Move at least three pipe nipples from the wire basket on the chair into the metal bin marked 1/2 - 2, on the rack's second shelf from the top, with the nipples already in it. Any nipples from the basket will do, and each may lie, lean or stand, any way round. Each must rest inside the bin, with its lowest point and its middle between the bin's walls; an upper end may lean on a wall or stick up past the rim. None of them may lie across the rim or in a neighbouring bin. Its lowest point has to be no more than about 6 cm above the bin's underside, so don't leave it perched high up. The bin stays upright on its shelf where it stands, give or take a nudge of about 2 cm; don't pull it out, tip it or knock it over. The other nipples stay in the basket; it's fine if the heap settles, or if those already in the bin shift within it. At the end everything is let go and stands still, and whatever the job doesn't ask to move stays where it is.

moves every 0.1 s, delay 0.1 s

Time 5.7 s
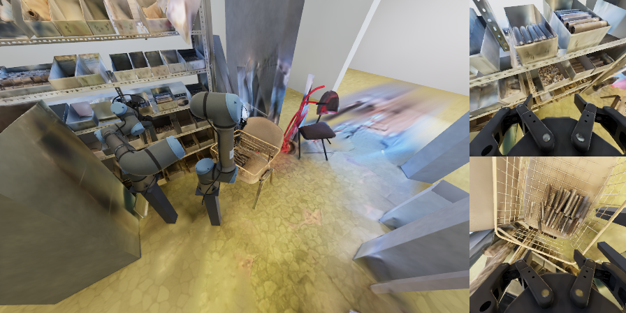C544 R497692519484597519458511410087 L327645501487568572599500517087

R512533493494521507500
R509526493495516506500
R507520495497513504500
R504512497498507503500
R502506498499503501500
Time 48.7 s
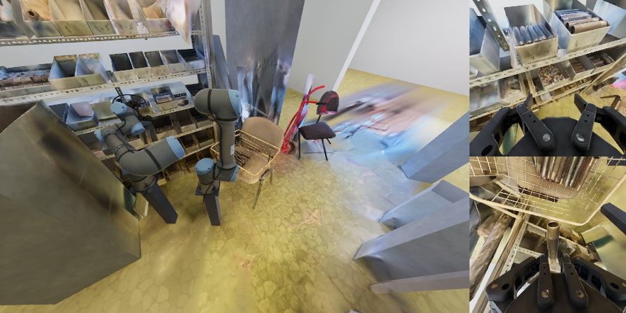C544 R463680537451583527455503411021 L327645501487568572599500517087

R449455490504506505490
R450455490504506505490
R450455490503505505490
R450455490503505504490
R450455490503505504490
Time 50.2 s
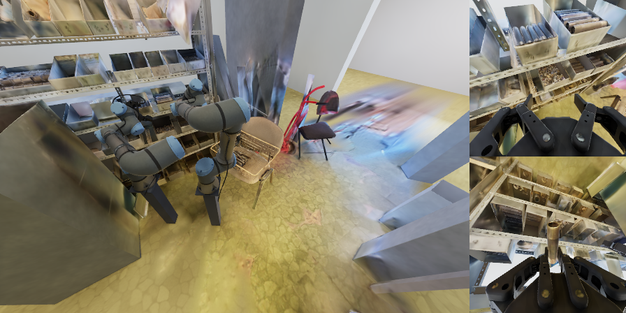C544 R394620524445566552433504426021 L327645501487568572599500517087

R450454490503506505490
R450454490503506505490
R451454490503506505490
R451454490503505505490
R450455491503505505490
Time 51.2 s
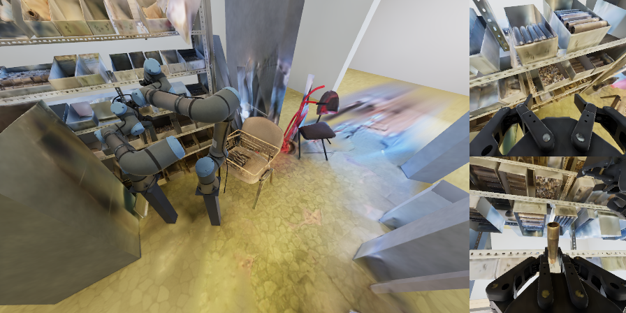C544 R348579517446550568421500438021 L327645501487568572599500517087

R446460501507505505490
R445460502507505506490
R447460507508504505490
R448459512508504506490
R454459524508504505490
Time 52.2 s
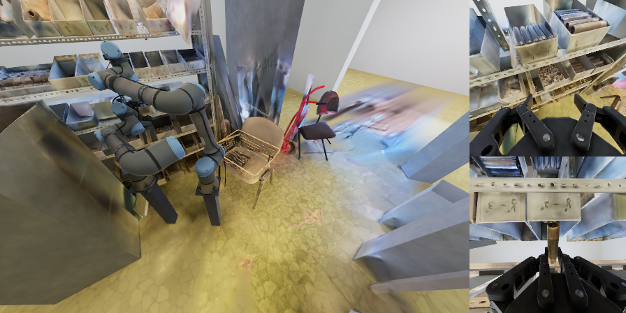C544 R307544536449525582415500448021 L327645501487568572599500517087

R489486518
R496494507
hold
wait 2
R499501501499500499490
R494507505496500497490
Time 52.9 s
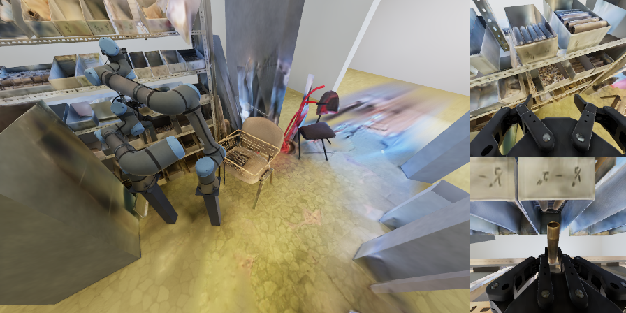C544 R304541541449523583415500448021 L327645501487568572599500517087

R488515511492499494490
R484525516488499492490
R485532518485499491490
R489536517483500490490
R494538515483501490490
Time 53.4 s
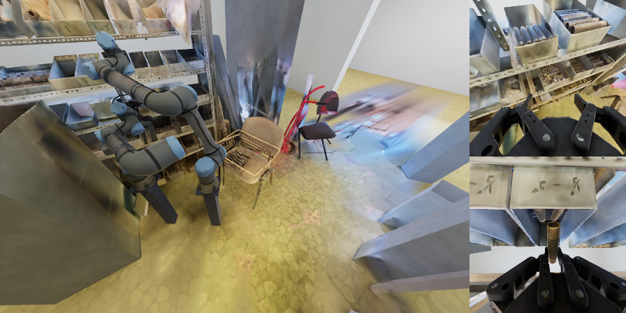C544 R298552547453544576415501447020 L327645501487568572599500517087

R498535511484501491490
R501530508487502494490
R502519505492501496490
R501510503497501498490
R500503502
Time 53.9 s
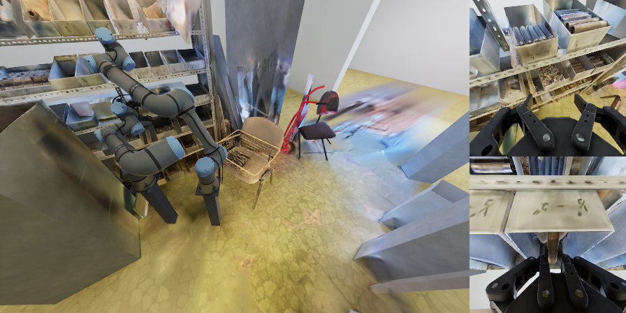C544 R298563550459561568414500448020 L327645501487568572599500517087

hold
hold
hold
R500500501500500500514
R500500501500500500513
R500500500500500500513
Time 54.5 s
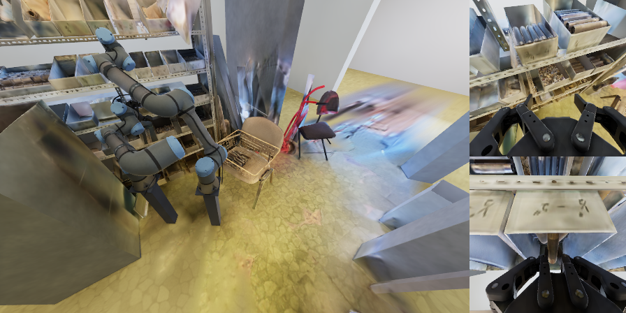C544 R298563551459561568414500448026 L327645501487568572599500517087

R500500500499500500508
R503496494
R506490489
R512482479
R517475473
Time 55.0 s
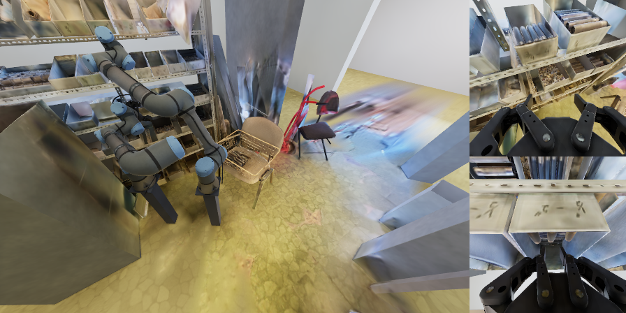C544 R300561548459561568414500448034 L327645501487568572599500517087

R523470466502499501500
R526468464503499502500
R529467463504498502500
R530467464504498503500
R531468465504497503500
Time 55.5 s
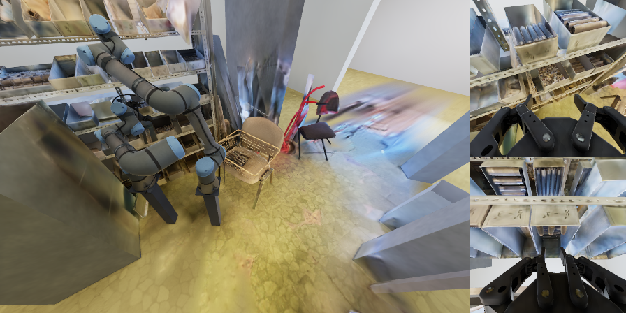C544 R312547532457558569415500447034 L327645501487568572599500517087

R531468465505497503500
R531468465505496503500
R531468465505497503500
R532468465505497504500
R532468465505497504500
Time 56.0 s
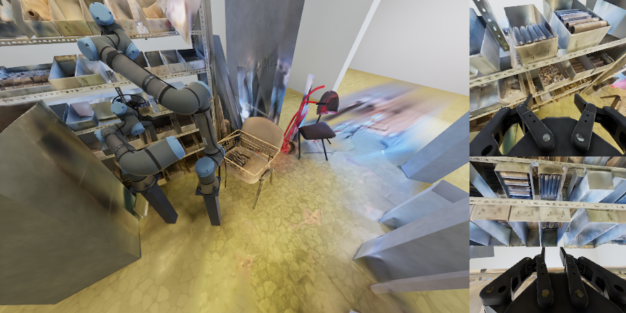C544 R326533516451550571418500443034 L327645501487568572599500517087

R521480477503498502500
R509491490
hold
hold
hold
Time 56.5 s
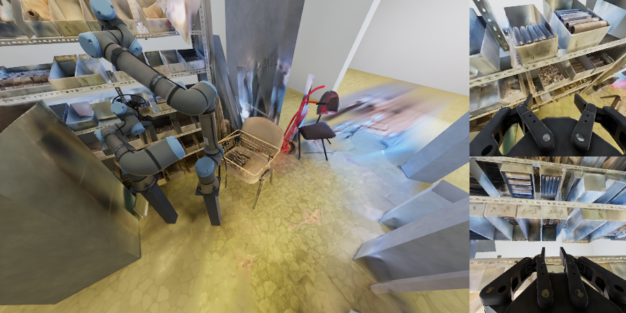C544 R331528511448548571419500441034 L327645501487568572599500517087

hold
hold
hold
hold
hold
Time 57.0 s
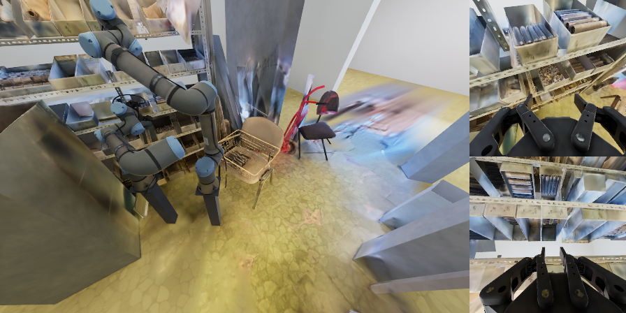C544 R331528511448548571419500441033 L327645501487568572599500517087

hold
hold
hold
hold
hold
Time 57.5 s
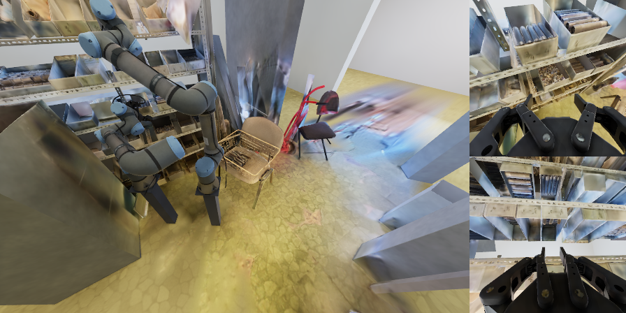C544 R331528511448548571419500441033 L327645501487568572599500517087

done
